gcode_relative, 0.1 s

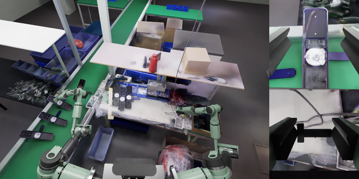R 556 -403 134, 44 36 -82, -23 -84 -49, 42. L 661 736 166, 24 79 -57, 96 -29 0, 58. Camera -108 5 1244, 63 0 -77, 2 -100 2

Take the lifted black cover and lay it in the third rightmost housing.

T1 G91 G1 X-1.3 Y53.9 Z6.9 A9.6 B2.7 C1.5 S31.7
T2 G91 G1 X0.0 Y0.0 Z0.0 A0.0 B0.0 C0.0 S60.7
